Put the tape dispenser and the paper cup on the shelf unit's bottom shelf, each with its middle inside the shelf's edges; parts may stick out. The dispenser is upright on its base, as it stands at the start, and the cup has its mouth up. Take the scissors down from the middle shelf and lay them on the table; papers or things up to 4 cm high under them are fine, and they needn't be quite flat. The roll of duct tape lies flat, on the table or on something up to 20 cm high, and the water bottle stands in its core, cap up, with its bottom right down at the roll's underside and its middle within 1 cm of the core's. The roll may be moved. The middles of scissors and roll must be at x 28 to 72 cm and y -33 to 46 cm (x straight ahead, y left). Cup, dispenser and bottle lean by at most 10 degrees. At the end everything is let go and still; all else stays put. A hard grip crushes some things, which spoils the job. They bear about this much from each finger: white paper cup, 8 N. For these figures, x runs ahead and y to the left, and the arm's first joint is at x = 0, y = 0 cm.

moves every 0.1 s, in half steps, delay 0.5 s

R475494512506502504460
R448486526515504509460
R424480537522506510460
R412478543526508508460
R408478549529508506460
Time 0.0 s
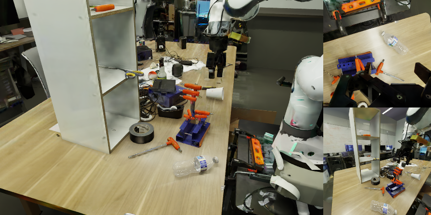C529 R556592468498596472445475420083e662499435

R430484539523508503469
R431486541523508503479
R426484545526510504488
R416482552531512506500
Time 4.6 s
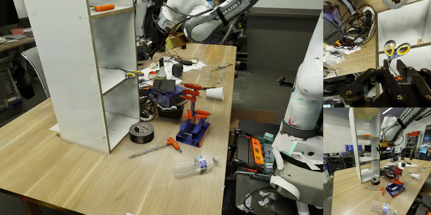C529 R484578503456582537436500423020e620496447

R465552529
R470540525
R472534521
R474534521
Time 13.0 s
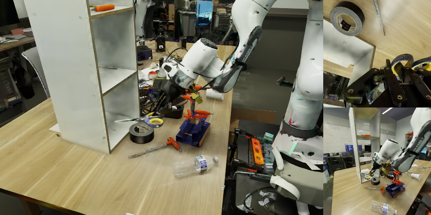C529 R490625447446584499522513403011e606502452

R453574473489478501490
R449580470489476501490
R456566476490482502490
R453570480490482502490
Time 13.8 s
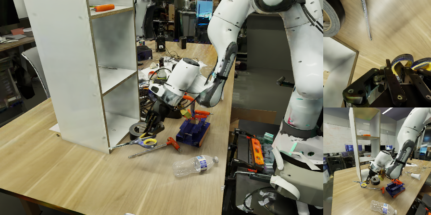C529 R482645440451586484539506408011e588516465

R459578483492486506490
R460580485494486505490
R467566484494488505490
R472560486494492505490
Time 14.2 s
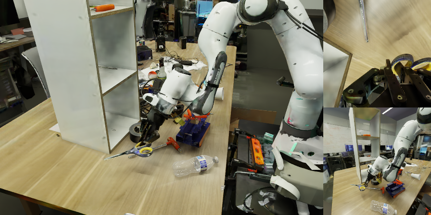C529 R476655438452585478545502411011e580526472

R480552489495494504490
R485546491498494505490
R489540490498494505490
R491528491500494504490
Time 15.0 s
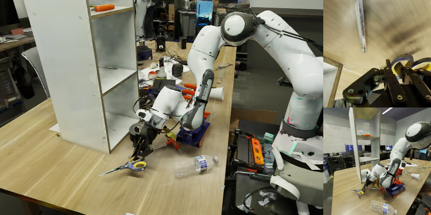C529 R470672437452583471551499414011e572545480

R500526491
R500524491
R500520491
R500514491
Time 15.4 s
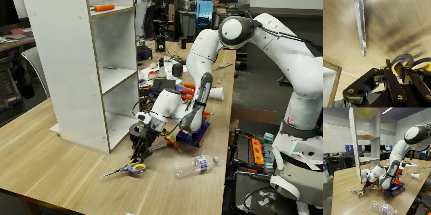C529 R469675437452582470552499414011e571548480

R500510491
R501508493
R503508492501498502517
R503508492501498502517
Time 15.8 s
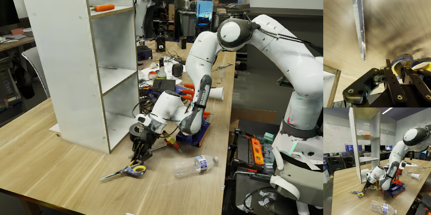C529 R469677436452582470552499414011e570549479

R502504495500500500517
R501502497500502500515
R500500500499502498506
Re501500502
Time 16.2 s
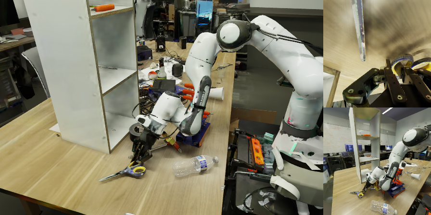C529 R469678436452582470553500415011e569550479

hold
hold
hold
hold
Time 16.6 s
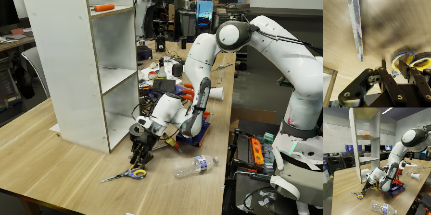C529 R469678435451582470553501415028e568550477

hold
hold
hold
R504502498
R504502498
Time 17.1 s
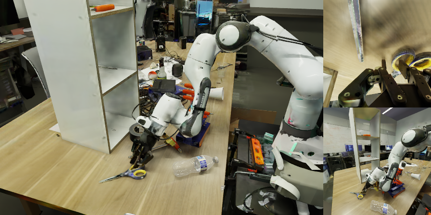C529 R469678435451582470553500415028e568550477

R504502498
hold
hold
hold
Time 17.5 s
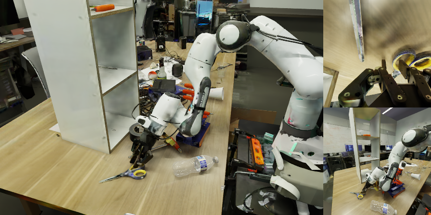C529 R469678436452582470553500415028e569550478

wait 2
R513478509
R525456517
R539432533501502497500
R549416546503504492500
R557406577506512480540
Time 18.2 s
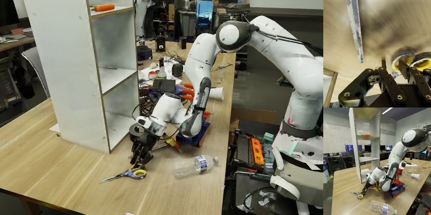C529 R469678435452582470553500415028e569550479

R564402603510516469540
R561412609510518469540
R557426601508518470540
R553442588505518473534
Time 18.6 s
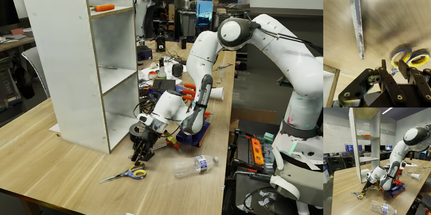C529 R471673438452582469551498414028e574546483

R537460558504514480525
R532462560505516482516e537452490
R531462567506518480508
R531454583505522478500
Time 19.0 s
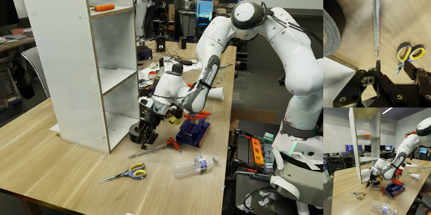C529 R479659455463590476542493409062e589537494

R522456573508518483500
R521456580509520485500
R524458586508522483500
R525454594506526480500
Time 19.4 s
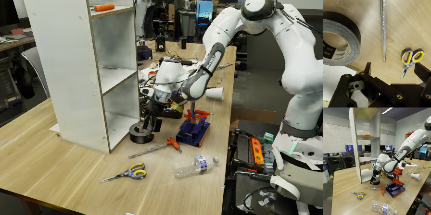C529 R484655461471593477535489407083e596532496

R515458581506522484500
R513458586504522485500
R514460588504524485500
R519458599505526482500e511474482
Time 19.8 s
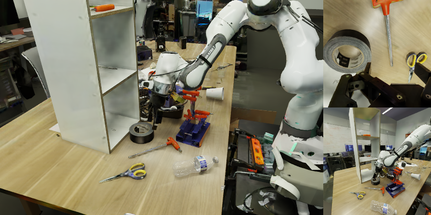C529 R489651471478596480526486404083e601527496

R512464585505522487500e506478480
R512464589506522484500
R515468594505522482500
R516468607506524480500
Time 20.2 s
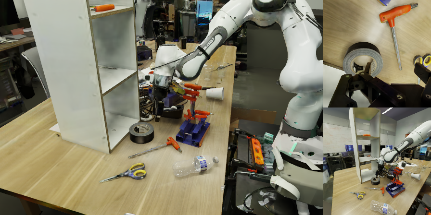C529 R493647481486597482514484402083e605524496

R509472593507522486500
R509476597506522484500
R513482600505522482500
R512484609504524480500
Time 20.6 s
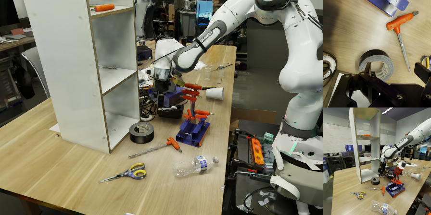C529 R497643491493598482504482402083e607523495

R502488591504520485500
R495496590505518482500
R494506593504516480500e450540505
R493512604505514478500
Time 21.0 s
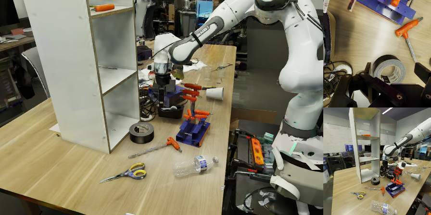C529 R501641503501598482494482402083e607523496

R487510587505512482500
R483516589506506480500
R482522592510502478500
R482528596512500477500
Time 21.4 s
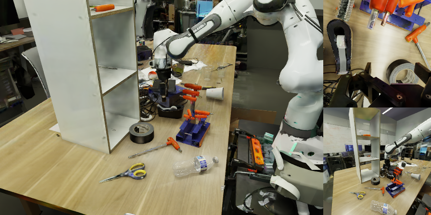C529 R505640515509598483486484402083e605526497

R481530594514500478500
R481524575512500483500
R482526567513500485500
R484524562515498484500
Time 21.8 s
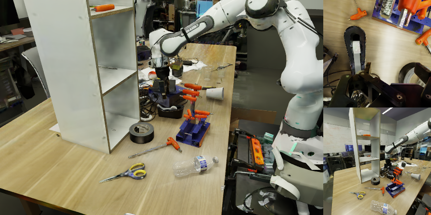C529 R507641525519597482482486403083e599532498

R488522560515498484500
R488522556515498484500
R487520554516500486500
R489518553517500488500
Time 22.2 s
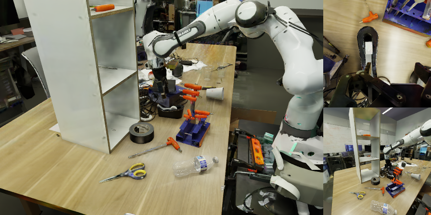C529 R506645532528595484483489402083e592540498

R491516552517500488500
R493516552515500489500
R491514548516500491500
R490510542515500493500
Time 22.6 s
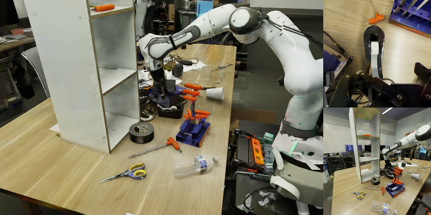C529 R506647536534593486484491402083e587546498

R492506536513502494500
R494502536513502494500
R496500535514502496500
R496502535514502496500
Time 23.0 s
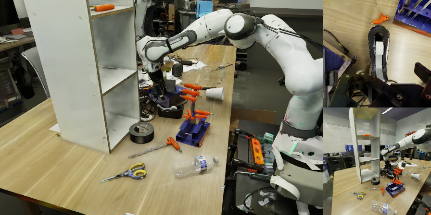C529 R506650539538592489485494401083e583551497

R496502526512502497500
R496502515508502498500
R497502508
hold
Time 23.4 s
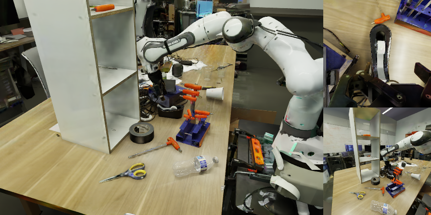C529 R505650540539591490486495401083e581553496

hold
hold
hold
hold
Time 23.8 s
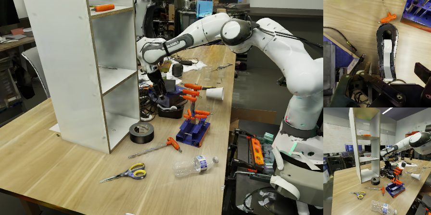C529 R505650543540591494486500401083e580554496

hold
hold
hold
hold
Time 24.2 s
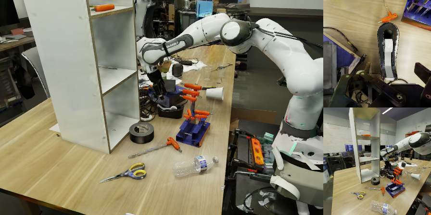C529 R504650544540591494485500401083e580555495

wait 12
R507518497
R516540493500496500500
R523560492
R527570492500494500500
R528566494
R525562497
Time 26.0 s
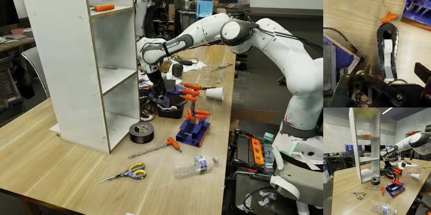C529 R505651543541591494485500401083e580555496

R522556501
R521556503
R520556504
R520560504
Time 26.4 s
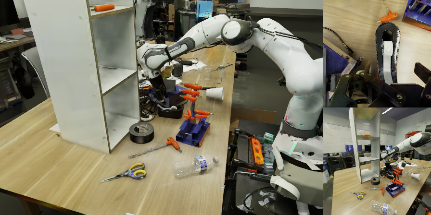C529 R509660541541591493487499401083e582555498

R511546506
R505532506
R498518510
R493510510
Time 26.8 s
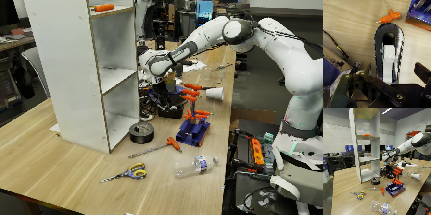C529 R513668540541591493488498401083e584555500

R493508510505500502460
R493508510505500502460
R495508509503500501460
R498506505502500499460
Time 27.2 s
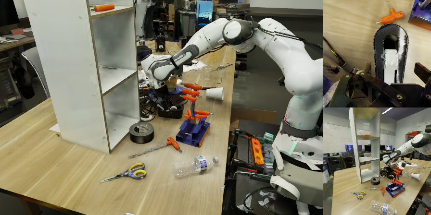C529 R515672540541591493488498401083e585555500

R498506501500500500460
R497506499500500500460
R497506499500500500460
R497506499500500500460
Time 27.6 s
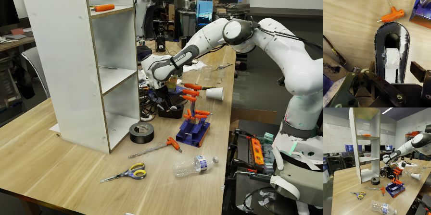C529 R514672541540591495488500401061e585555501

R497506499
R497506499
R497506499
R497506499
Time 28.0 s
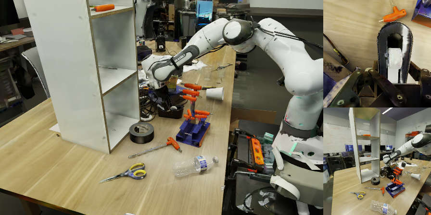C529 R514672541540591495488500401058e585555501

R490480493498504501490
R484456490497506503490
R467422467495516513490
R454388446490524522490e529414487
R465394452491520519490e529416487
R488414468494512511490
R507442481497506503490
R511466486496504502490
R510476489
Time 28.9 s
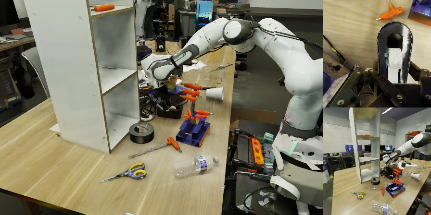C529 R509667537534594490481497402058e586552500

R507476490
R504474494
R501476497
R499482498
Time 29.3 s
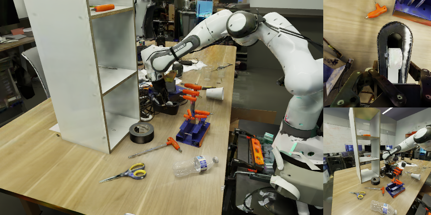C529 R508661535532594489478496403058e587547499

R501492497
hold
R501504497
R500504500
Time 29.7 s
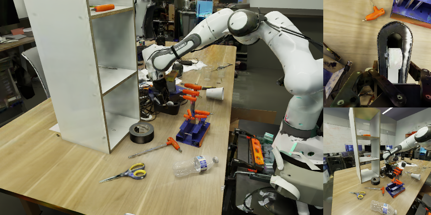C529 R509659535530594487476495403058e588545499

R499504503
R497502503
R497502503
R497502503
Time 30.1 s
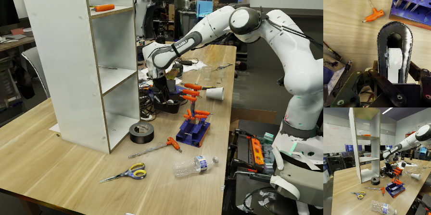C529 R509658534530594488477495403058e589544499

R497502503
R497502503
R496502502
R496502502
R496502502
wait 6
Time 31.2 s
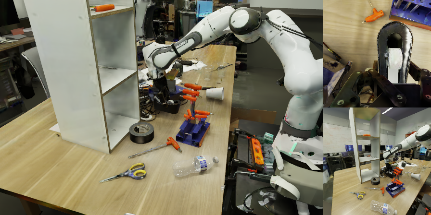C529 R509658534530594487476495403058e589544499

hold
hold
hold
hold
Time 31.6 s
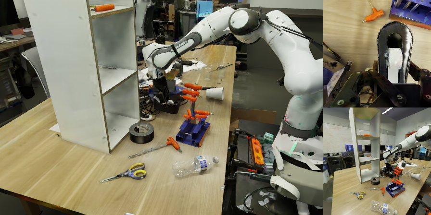C529 R508658534530594487476494403058e589544499

R493486484497506508490
R480470465493512514490
R464448431489518525490
R455432406488524532490
R464430398491526528490
R478434398493526523490
R487444405493524519490
R500462432497520512490
R501468434498520510490e531436471
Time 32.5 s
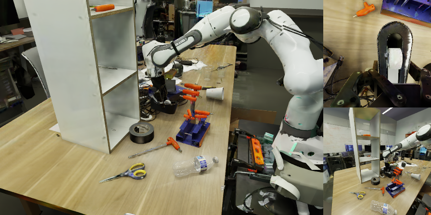C529 R501654527520596480473486405058e591542499

R498470428498522510490e526438466
R490466416497522512490
R496470434500518509490
R497470431501518506490
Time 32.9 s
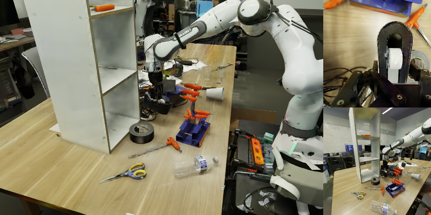C529 R495645513508596473467477408058e595534497

R497472427502520504490
R495474417500522504490
R499480435502520504490
R500484432503520503490
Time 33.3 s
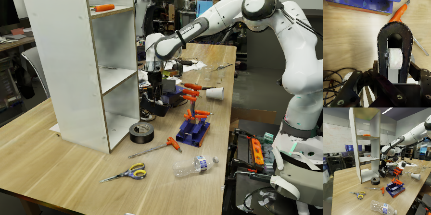C529 R491642503502595469463472411058e596530495

R500486428504520500490
R496486414504520498490
R500486432504518498490
R501490429505516498490
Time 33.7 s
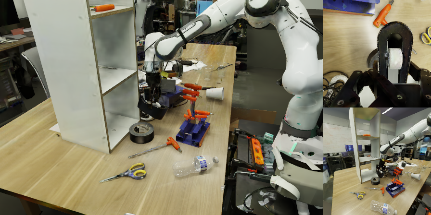C529 R489639492499595467459470414058e597526492

R502494427505518496490
R502496418505518496490
R503496435505516498490e494468452
R504498432506516495490e490470450
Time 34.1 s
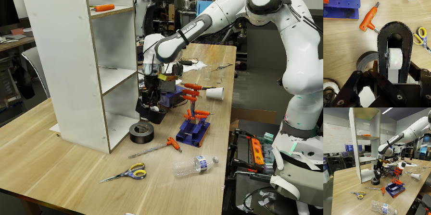C529 R487638479498594467454470416058e595524488

R506502431507516492490
R507506424509516491490
R507504444508514494490
R509508443507514492490
